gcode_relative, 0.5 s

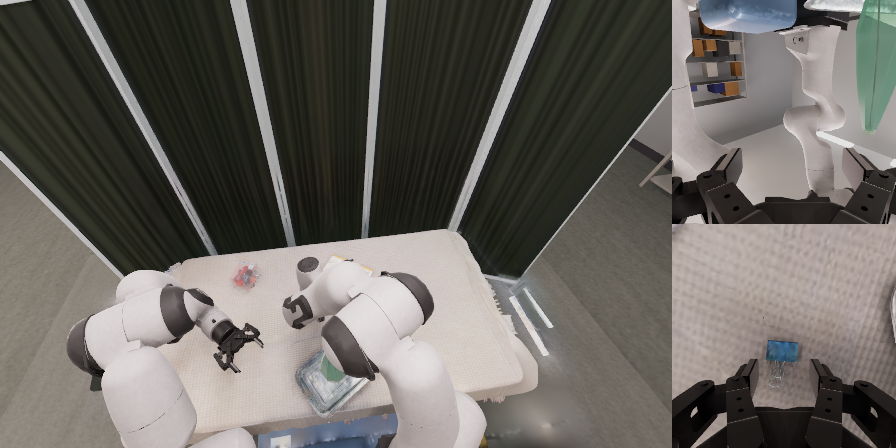R 476 -3 47, -1 -1 -100, -96 -27 1, 46. L 283 205 189, -69 -71 12, 72 -70 0, 85. Camera -50 -62 1107, 68 -4 -73, -10 -99 -4

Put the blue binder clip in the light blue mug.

T1 G91 G1 X-0.8 Y1.0 Z-6.2 A0.0 B0.0 C0.0 S46.5
T2 G91 G1 X0.0 Y0.0 Z0.0 A0.0 B0.0 C0.0 S85.0
